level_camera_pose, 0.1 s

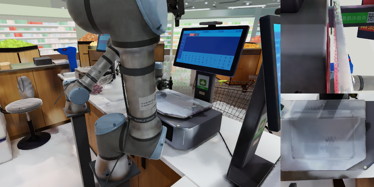R 137 -27 804, 10 99 7, 58 0 -81, 88. L 174 377 1051, 12 1 -99, 0 -100 -1, 88. Camera 522, 0 35 94, 100 1 0
R534493451510599507558500419088 L544594513512501401500400499088

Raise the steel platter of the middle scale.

L545594514510501400500400499048
